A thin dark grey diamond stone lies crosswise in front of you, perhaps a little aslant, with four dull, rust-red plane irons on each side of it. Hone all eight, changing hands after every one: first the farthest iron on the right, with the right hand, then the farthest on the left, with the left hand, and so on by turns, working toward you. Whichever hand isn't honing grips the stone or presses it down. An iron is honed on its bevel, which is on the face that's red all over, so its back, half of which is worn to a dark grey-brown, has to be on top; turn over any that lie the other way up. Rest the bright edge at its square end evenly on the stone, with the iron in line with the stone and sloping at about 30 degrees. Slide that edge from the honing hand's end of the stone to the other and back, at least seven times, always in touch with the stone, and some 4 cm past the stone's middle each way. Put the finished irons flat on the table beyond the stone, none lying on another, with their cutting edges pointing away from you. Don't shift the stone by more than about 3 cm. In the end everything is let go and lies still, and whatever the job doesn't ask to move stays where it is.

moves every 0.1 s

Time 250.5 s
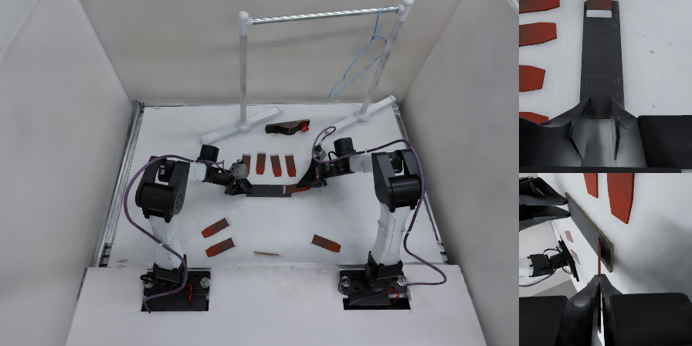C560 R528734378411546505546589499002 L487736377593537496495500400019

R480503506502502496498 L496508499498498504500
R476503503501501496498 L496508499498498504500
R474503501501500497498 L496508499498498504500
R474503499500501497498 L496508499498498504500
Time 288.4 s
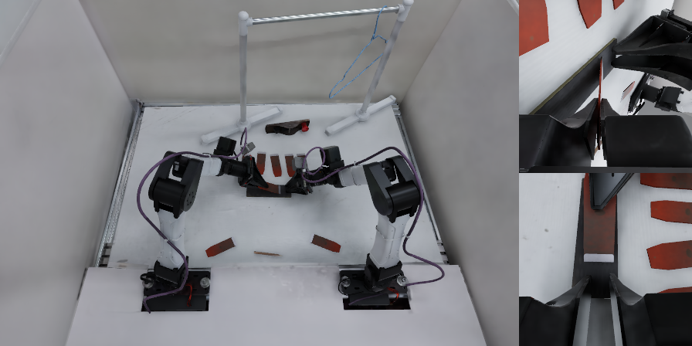C560 R518738376407538500498496600020 L501734378586551503551414499002

R506511496496503495500 L483505501500500501498
R507511496496503495500 L472506500
R507511496496503495500 L461506498500501500498
R506511496496503495500 L456506498
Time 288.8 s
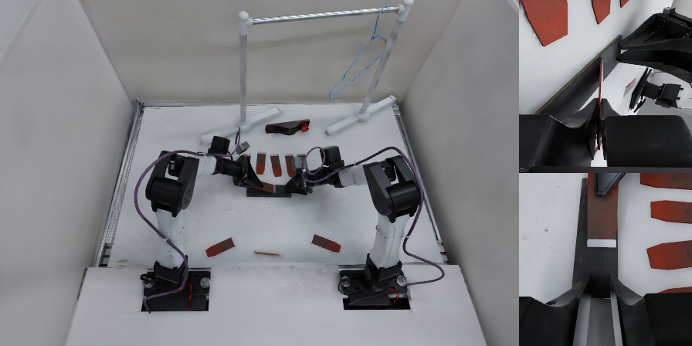C560 R518738376407538500498496600020 L494734379587549503549413499002

R506511495496503495500 L455505495501502499498
R506511496496503495500 L453505494500501499498
R506511496496503495500 L453504492500500499498
R506511496496503495500 L463504492
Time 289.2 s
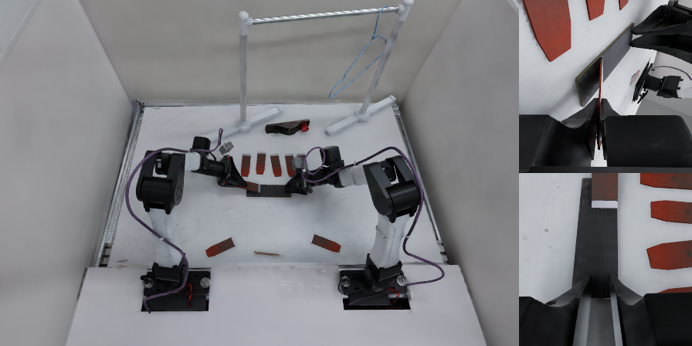C560 R518738376407538500498496600020 L480735380588547505547412500002

R506511496496503495500 L486504495501501502498
R506511496496503495500 L507505499501501503498
R506511496496503495500 L520504501501501503498
R506511496496503495500 L526504502501501504498
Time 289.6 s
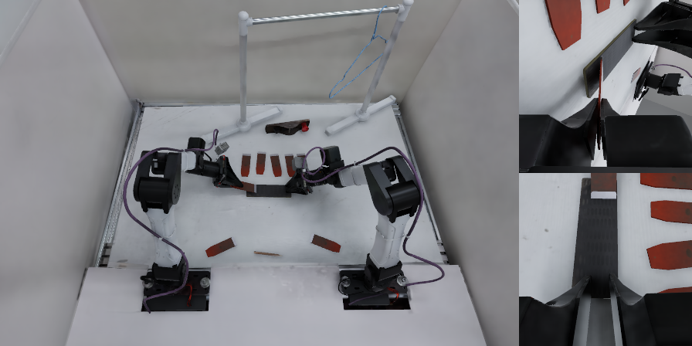C560 R518738376407538500498496600020 L479735379588547504547412499002

R506511496496503495500 L527504503501500504498
R506511496496503495500 L526503504501499504498
R506511496496503495500 L525503505501498504498
R507511496496503495500 L525503505501498504498
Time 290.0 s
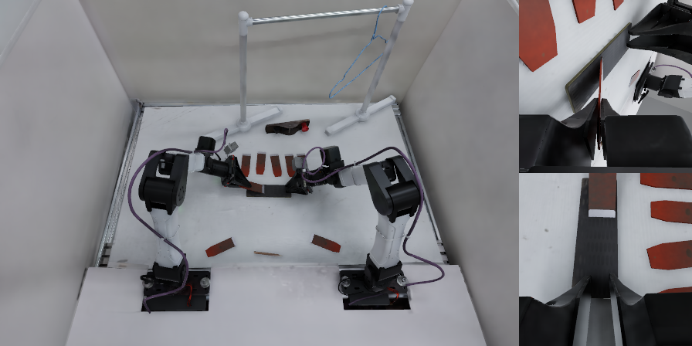C560 R518738376407538500498496600020 L486734379588548503548412498002

R507511496496503495500 L526503505501498504498
R506511496496503495500 L526503505501497504498
R506511495496503495500 L527502505501497504498
R506511495496503495500 L527502505501496504498
